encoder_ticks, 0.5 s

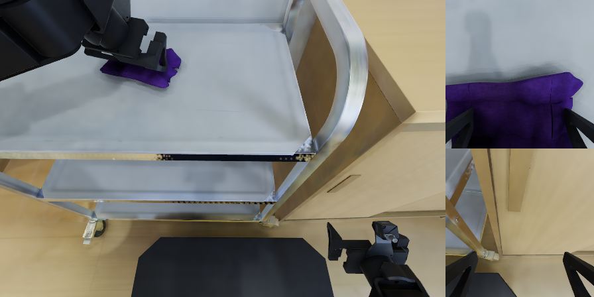R joints 47 9 -7 -120 -4 -1 18, 299 -279 -213, 83 -8 -55, 0 -99 14, 99. L joints 74 -48 -77 113 75 46 -71, 588 200 24, 42 -13 -90, -29 -96 0, 100. Torso joints 220. Base. Camera 219 27 289, 51 1 -86, 1 -100 0
2577,2155,1972,682,2002,2033,2250,99,2889,1500,1174,3334,2903,2569,1238,100,220,0,0,2048

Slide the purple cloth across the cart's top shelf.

2577,2155,1972,682,2002,2033,2250,99,2912,1628,1155,3254,2894,2576,1231,99,220,0,0,2048
